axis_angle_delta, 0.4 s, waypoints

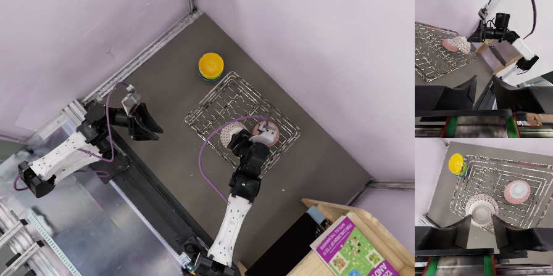R 435 -54 238, 58 54 -61, 41 -84 -35, 55. L 226 153 302, 61 -79 7, -60 -39 70, 38. Camera 238 -79 1199, 11 11 -99, 73 -68 0

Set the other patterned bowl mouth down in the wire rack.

right position: 0.1 -1.1 -2.9; rotation: -0.98 0.00 0.17 15.7; gripper: 1.4
left position: 0.0 0.0 0.0; rotation: -0.01 0.00 -1.00 0.1; gripper: 3.9
